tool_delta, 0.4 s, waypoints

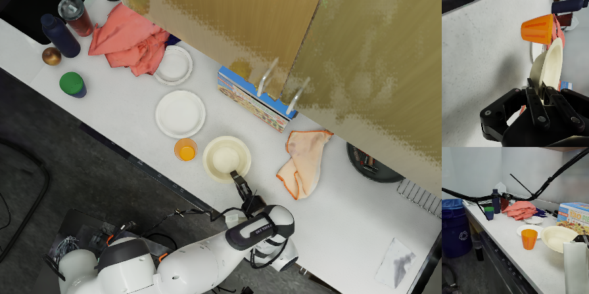R 46 1376 185, -43 44 79, -21 -90 39, 14. Camera 1460, 0 98 20, 100 0 0

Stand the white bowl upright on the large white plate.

R533599590504529485499
